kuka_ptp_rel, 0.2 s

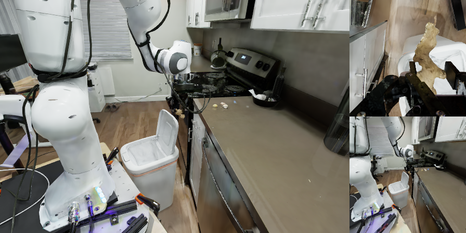R joints -12 8 26 -136 -4 142 -52, 482 124 54, -3 1 -100, -93 36 3, 44. Camera -24 -484 458, 54 69 -47, 79 -62 0

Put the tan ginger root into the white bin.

PTP_REL {A1 1.77, A2 0.16, A3 0.76, A4 -0.20, A5 -0.78, A6 0.48, A7 2.66}
GRIP(3.9)
